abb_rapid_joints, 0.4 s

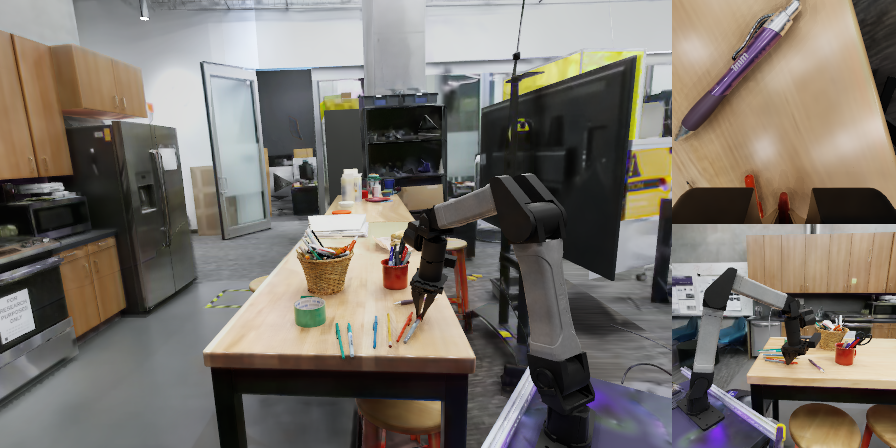R joints -26 105 83 -59 -1 53, 334 -121 17, 17 -5 -98, -97 -20 -15, 6. Camera -58 659 425, 63 -75 -19, -77 -64 -4
MoveAbsJ [-26.2,104.6,83.4,-58.7,-1.3,52.9], vmax, fine, tool0;
g_MoveTo 6.5;

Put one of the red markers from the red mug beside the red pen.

MoveAbsJ [-26.1,104.4,83.1,-58.6,-1.3,53.0], vmax, fine, tool0;
g_MoveTo 24.7;
